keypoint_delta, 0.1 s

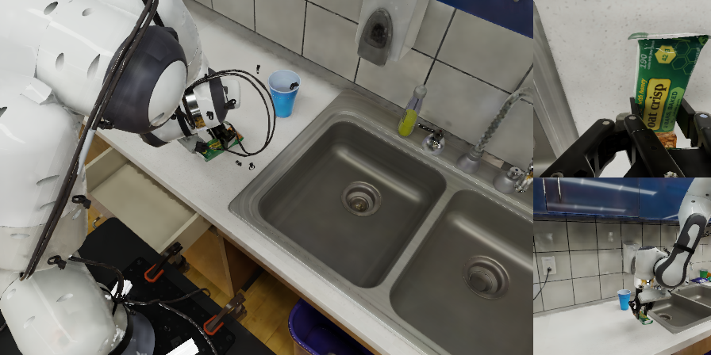R -117 839 687, 14 98 14, -71 0 70, 37. Camera 1098, 0 83 56, 100 0 0

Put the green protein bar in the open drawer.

R464492501469502522522502470
